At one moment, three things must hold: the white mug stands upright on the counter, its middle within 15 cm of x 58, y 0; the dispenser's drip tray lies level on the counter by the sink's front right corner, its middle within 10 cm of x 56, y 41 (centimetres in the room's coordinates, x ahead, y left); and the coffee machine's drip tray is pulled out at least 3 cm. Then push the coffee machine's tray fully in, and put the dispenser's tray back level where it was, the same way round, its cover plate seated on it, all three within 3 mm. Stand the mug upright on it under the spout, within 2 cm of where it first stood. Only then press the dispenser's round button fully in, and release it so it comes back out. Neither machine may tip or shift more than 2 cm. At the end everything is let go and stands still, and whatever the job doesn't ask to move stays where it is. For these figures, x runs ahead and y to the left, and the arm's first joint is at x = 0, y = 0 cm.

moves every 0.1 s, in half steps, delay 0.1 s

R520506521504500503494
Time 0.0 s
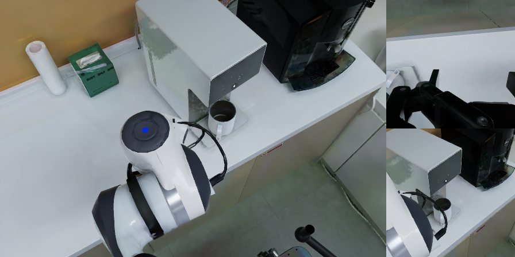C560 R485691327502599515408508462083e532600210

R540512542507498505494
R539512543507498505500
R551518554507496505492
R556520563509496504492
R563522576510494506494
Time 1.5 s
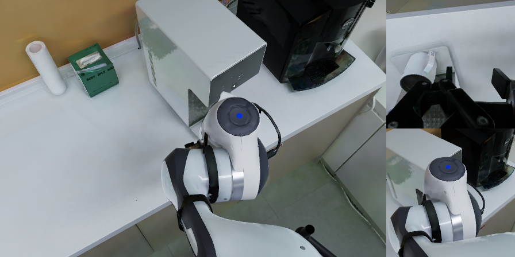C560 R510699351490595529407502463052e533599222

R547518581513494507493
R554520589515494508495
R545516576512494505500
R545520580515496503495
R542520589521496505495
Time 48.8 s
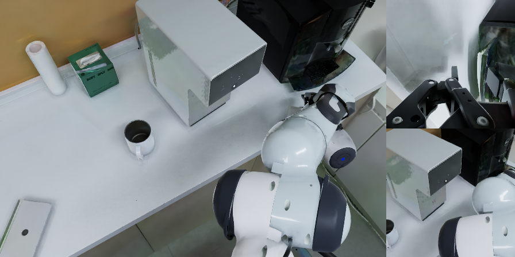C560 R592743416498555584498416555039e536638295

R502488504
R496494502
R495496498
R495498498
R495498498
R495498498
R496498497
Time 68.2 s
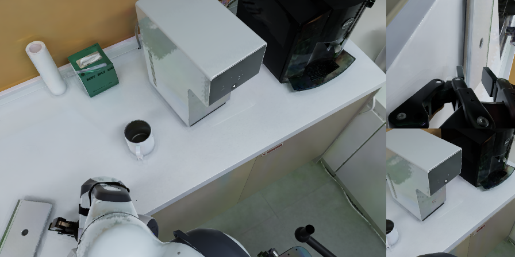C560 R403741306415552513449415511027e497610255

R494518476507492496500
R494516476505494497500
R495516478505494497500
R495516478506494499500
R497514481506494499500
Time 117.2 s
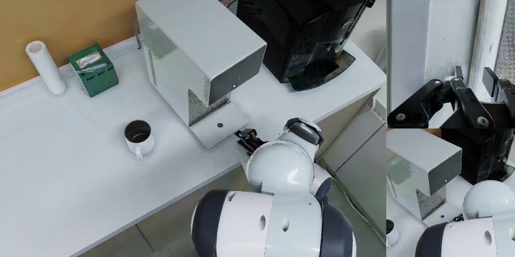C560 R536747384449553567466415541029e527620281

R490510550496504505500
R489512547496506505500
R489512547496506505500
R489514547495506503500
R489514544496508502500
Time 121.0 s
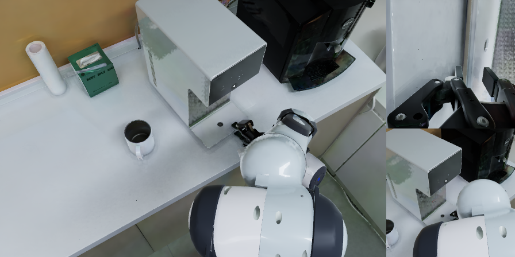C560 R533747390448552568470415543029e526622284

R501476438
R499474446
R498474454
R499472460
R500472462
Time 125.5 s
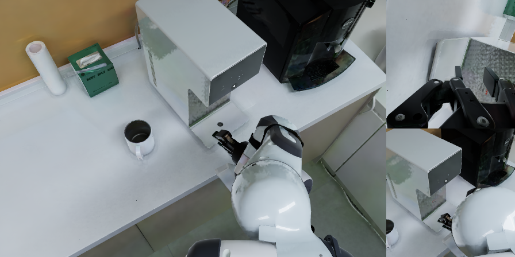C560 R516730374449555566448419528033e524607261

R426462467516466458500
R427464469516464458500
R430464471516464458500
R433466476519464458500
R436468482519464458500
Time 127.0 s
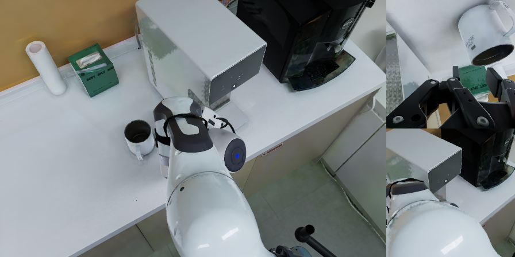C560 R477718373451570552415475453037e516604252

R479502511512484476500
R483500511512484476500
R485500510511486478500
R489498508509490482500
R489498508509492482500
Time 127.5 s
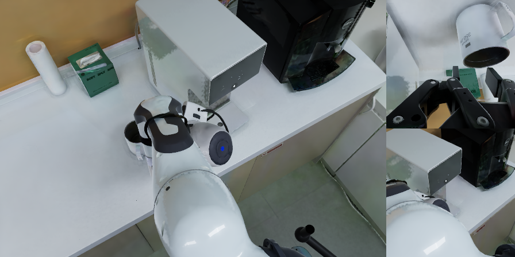C560 R472717374452572550420488442037e513604254

R491498509509492482500
R489498508509492482500
R490498507508494485500
R495500507507496487500
R501500506504498491500
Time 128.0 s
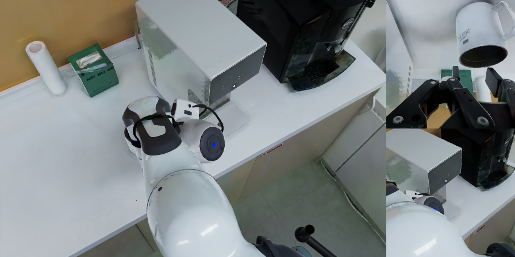C560 R469717375454573550423495437037e512605254

R505500504505500493500
R507500505503502494500
R506498503503502494500
R504498503503502496500
hold
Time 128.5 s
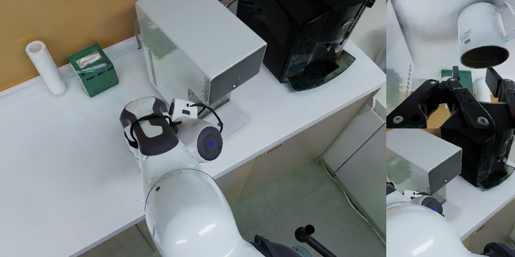C560 R469717375455574550423498436037e512605254

hold
hold
hold
hold
hold
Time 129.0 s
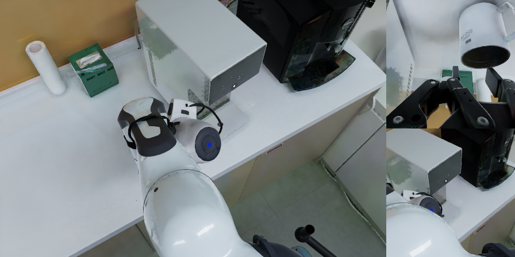C560 R470717375456574551423499436037e511605254

hold
hold
hold
hold
hold
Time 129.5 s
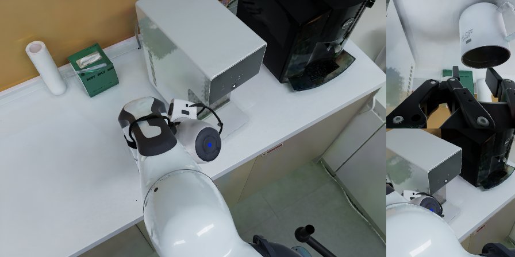C560 R470717375456574551423499436037e511605255

R490518515
R481536528
R474550536
R471556540
R473552539
R477536530
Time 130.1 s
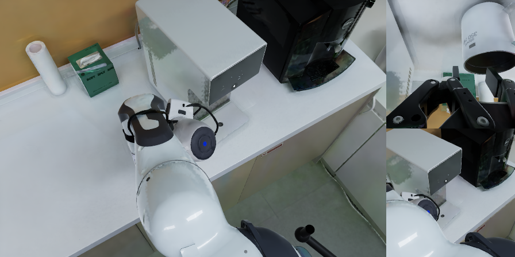C560 R467723379457574551423499436037e508608260

R480526526
R482518521
R483514518
R483514516
R485510510
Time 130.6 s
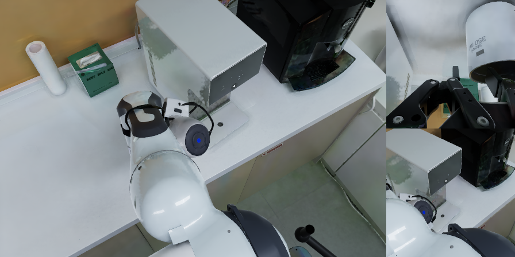C560 R465728383457574551423499436037e505612266

R487510509
R487510509
R485510510
R486508507
R488504504
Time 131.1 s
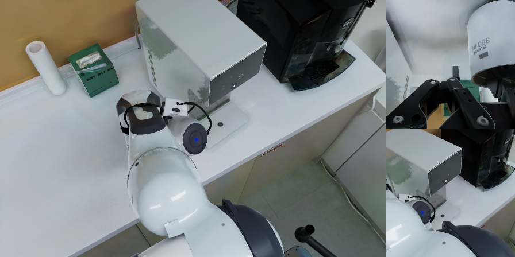C560 R463730385457574551423499436037e503614268

R490502503
R494498501501500502463
R493498499501500502463
R493498499501500502467
R495498498500500500475
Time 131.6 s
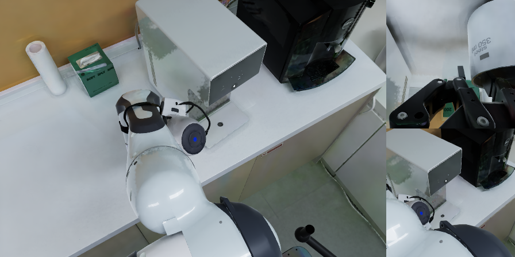C560 R462731385457574552423499436020e503615269

R498498501500500500484
R503498501500500500492
R505498502500500500492
R505498502500500500492
R504498500
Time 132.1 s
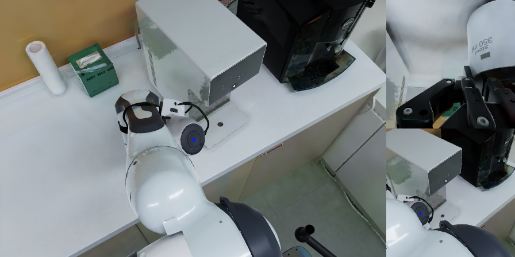C560 R462731385456574552423499436008e503615269

hold
hold
hold
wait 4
R501472497
R503446496
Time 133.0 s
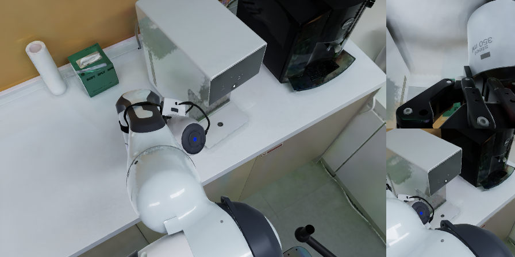C560 R462731386457574551423500436008e503614268

R525434480498506501492
R547430460499510503492
R557440445497512504492
R570456431497514506492
R578468425497514506492
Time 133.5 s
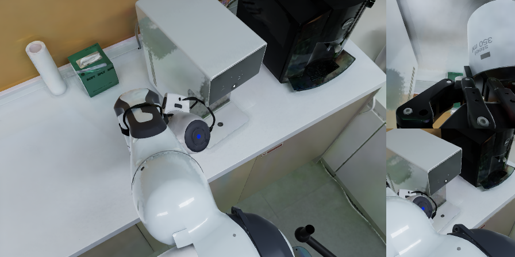C560 R467723384459574553422502437008e506610263

R583478422497516506492
R563482435498512505492
R568482444500510504492
R574480452500510504492
R588480456500512504492
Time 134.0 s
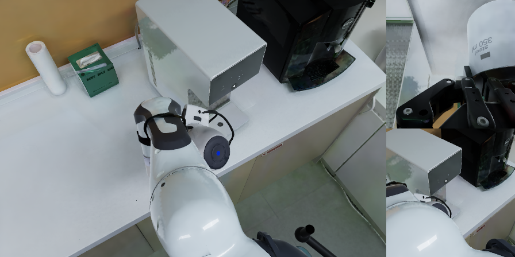C560 R479721375462575554418500442008e512605256

R572482464500510504492
R573482480502510504492
R573484493503510505492
R583486504501510506492
R565488504501508506492
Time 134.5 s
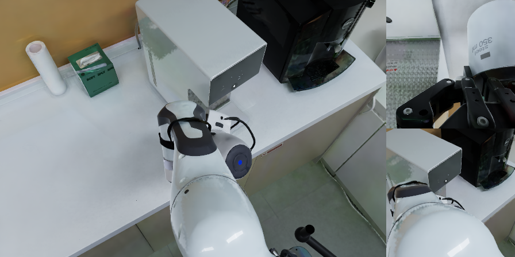C560 R495720372467575557414501449008e517603251

R563488516501506506492
R558488528501506506492
R564490541499506507492
R549490537500506509492
R552496547500508509492
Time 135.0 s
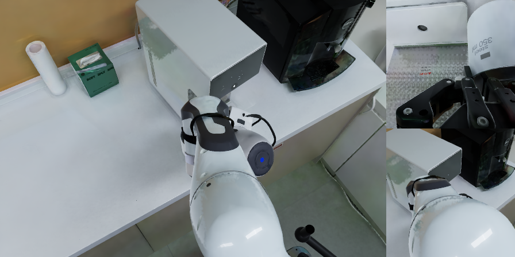C560 R509719376471575559412503453008e519603252

R556500554498508510492
R565502563497508508492
R551504554497508508492
R552506561497508508492
R551506566497508508492
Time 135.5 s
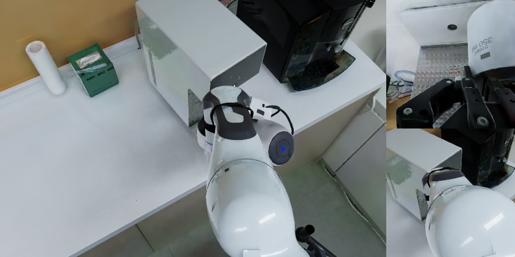C560 R521718383472574561410503456008e521605257

R551506570497508508492
R537506557497508508492
R521512557497506508492
R507514555497504508492
R500514556497504508492
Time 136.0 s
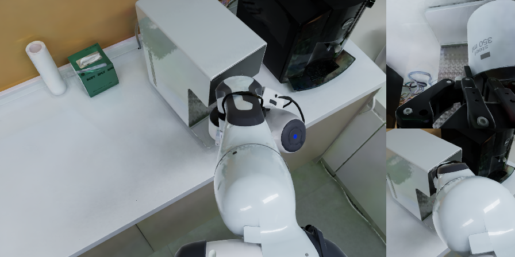C560 R529719392474574562409503459008e521608263

R499512550497504508492
R498516539497502508492
R497518529499502507492
R498520522499502507492
R496518518499502507492
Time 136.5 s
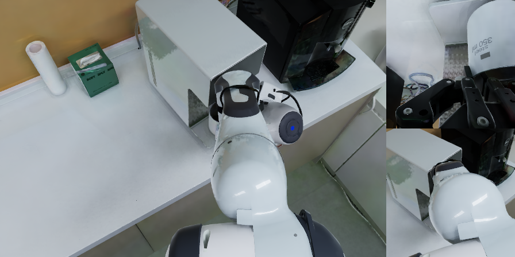C560 R529722397474575561409502459008e520611269

R495516516499502507492
R495514516502502508492
R494512514502502508492
R494508514502502508492
R493506513501500506492
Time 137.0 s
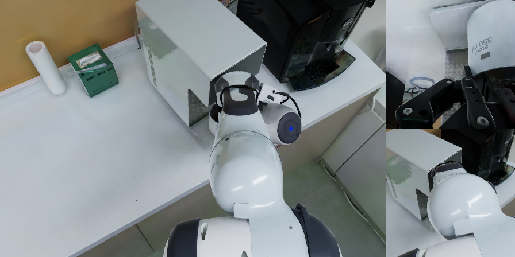C560 R530726398475575561408501460008e519612271

R493506513501500506492
R494506510501500506492
R494506510501500506492
R494506510501500506492
R496506509
R497504506
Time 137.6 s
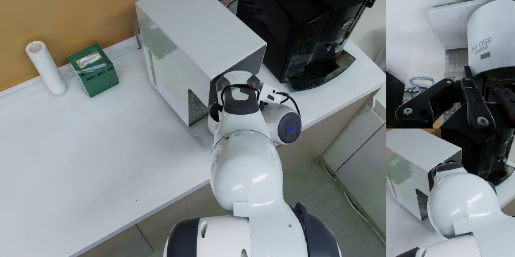C560 R529726399473574561408500460008e519613272

R499504503
R500504500
R501504497
R501504497
R501504497
R501504497
R501504497
R501504497
R501504497
R501504497
R501504497499500498529
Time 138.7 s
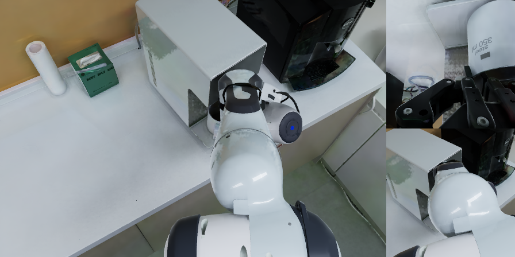C560 R529726399472574562408499460008e519613272

R501504497499500498529
R501504497499500498528
R500496500502500499519
R499488503502500499511
R499484503
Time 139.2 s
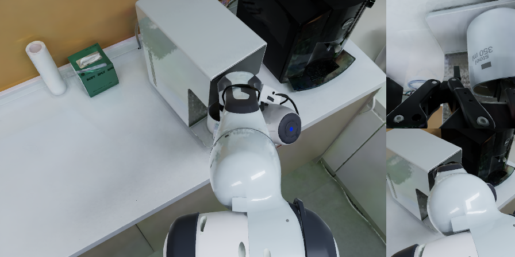C560 R529728399473575561408499460036e519614273

R499484503
R498486501
R499490498
R500492496
R500496496
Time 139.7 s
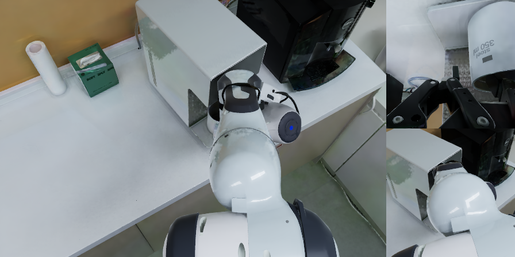C560 R529727400473574561408499460037e519614273

R502500495
R501502493
R508484477
R515462460
R528434438
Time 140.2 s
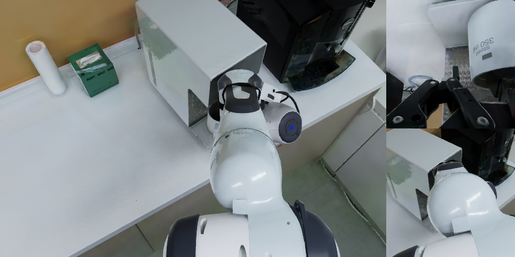C560 R529726400473574562408500460037e519614273

R537412420
R542398403502502504500
R542392392503502505500
R521390394515504510478
R501388400525506516478
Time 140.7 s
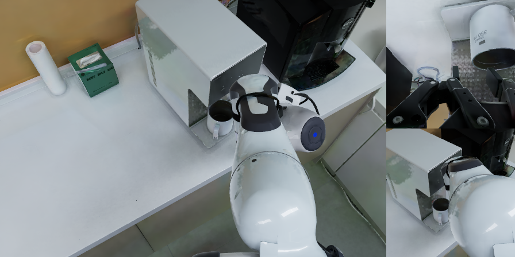C560 R538710388474573563408501460035e524605256

R481384422532506517467
R471380441533504516476
R473392462525502509484
R476404481515500503493
R484440491507500501500
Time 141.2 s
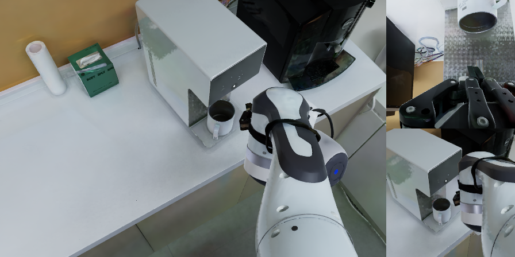C560 R536689377470558575407498464000e531599234

R488470495
R494494497
R496506500
R496506502
R496504502
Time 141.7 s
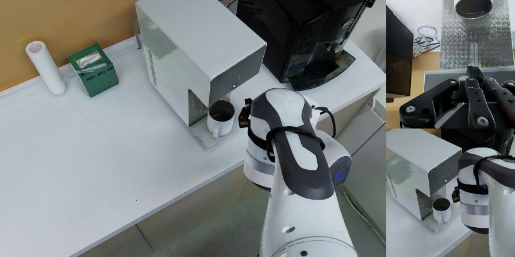C560 R534683376469556577407499463000e532599228

R497502504
hold
hold
R504502503
R504502503
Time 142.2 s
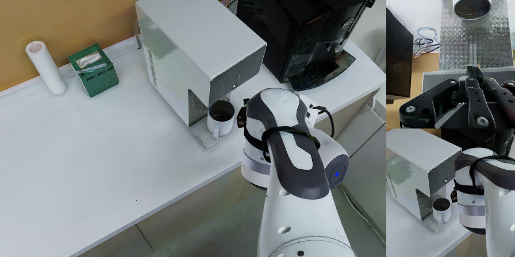C560 R534683376469557576407499464000e531599228

R504502503
R504502503
R492502520
R483500536
R483500536
R479498545502498499500
R477498546
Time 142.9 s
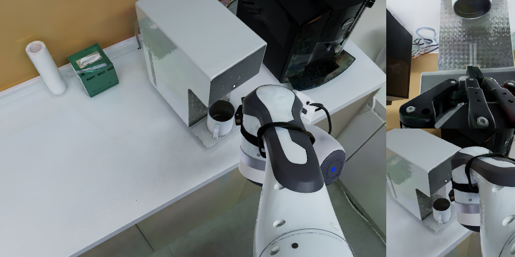C560 R533684377469557576407499463000e531599230

R480496544
R480496540
R483494536
R484494533
R485492531
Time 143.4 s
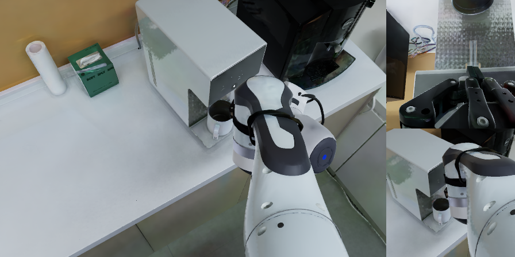C560 R529684383469558575408500462000e529599236

R487492527
R487492527
R487492527
R488492524
R491492521
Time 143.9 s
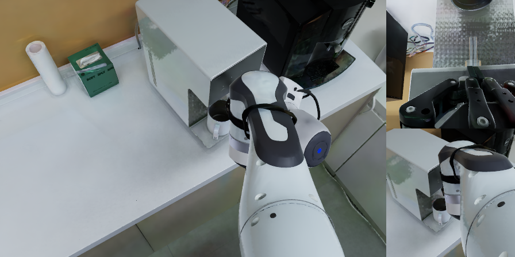C560 R527684386469558575408500462000e528600238

R490492519
R489490517
R489490517
R487490518
R487490518
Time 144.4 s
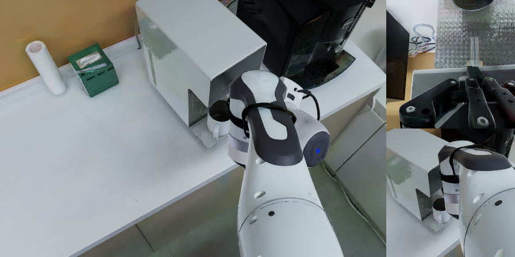C560 R528685386470558576407499463000e528600239

R487490518
R486490516
R486490516
R486490516
R486490516
R486490516
R486490516
R498490501
R509490486
R525490466503496501516
R539490445503496501516
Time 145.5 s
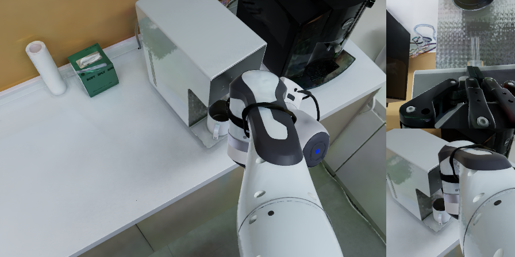C560 R528685386470558576407499464002e528600238

R552490427502496499540
R552494414502494499540
R544496411503492501539
R532498415501492502531
R522500425501490502523
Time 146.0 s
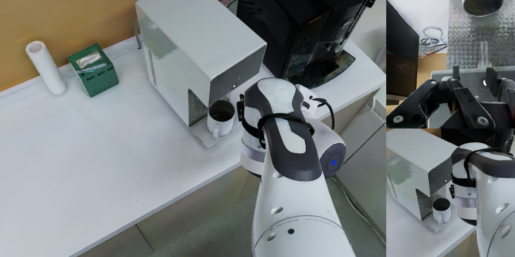C560 R536683380472557577406500467040e530599233

R517502434501490502539
R514504441501490502530
R511506444501490502522
R510506447500490500514
R510506447500490500506
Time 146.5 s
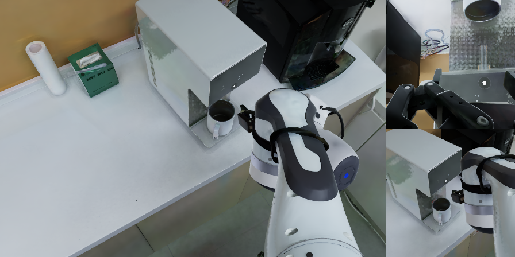C560 R540683375472557577406500466080e532599227

R510504447501492502500
R508504451501492502500
R505504454501492502500
R501506459501490502500
R500506462501490502500
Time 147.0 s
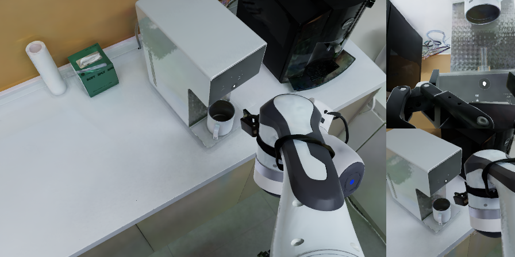C560 R541683373472557577406500466083e533599225

R499506464501490502500
R500506466501492502500
R502504470501494502500
R499502478
R498500488
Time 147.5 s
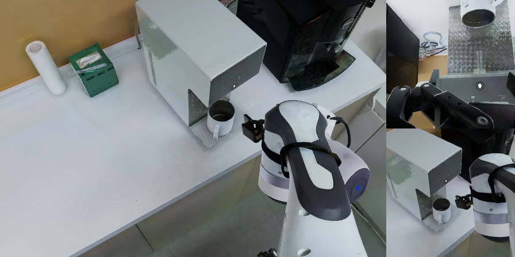C560 R542683369470557576407499464083e534599222

R497500495
hold
R501502506
R501502506
R501502506
R501502506
R501502506
R501502506
R501502506
R501502506
R501502506
R501500506
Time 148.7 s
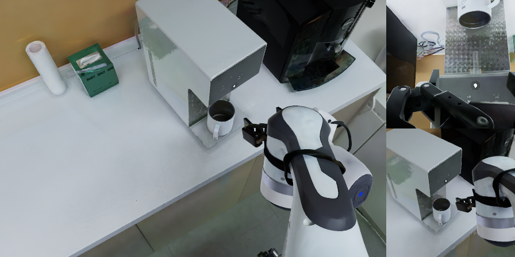C560 R541683367469557576407499463083e534599220

R501498506
R500498504
hold
hold
hold
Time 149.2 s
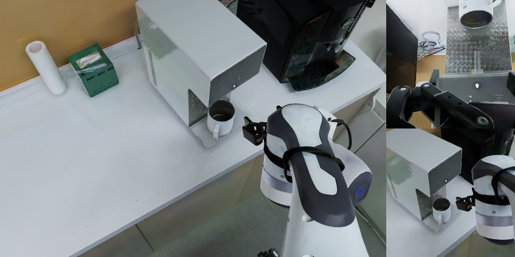C560 R542683368469557576407499463083e534599221

hold
hold
hold
hold
hold
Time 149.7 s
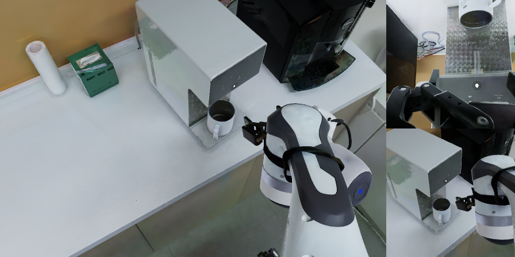C560 R542683368469557576407499463083e534599221

hold
hold
hold
hold
hold
